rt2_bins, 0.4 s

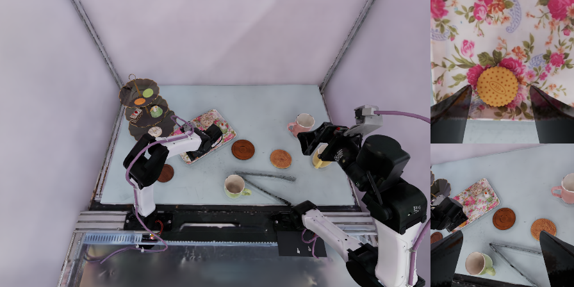R 156 -258 428, 94 20 -26, 12 -94 -31, 84. L 322 125 28, 49 37 -79, 60 -80 0, 64. Camera -176 9 951, 51 2 -86, 1 -100 -2

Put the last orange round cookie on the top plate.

0 128 128 128 128 128 128 0 128 128 128 128 128 128 63
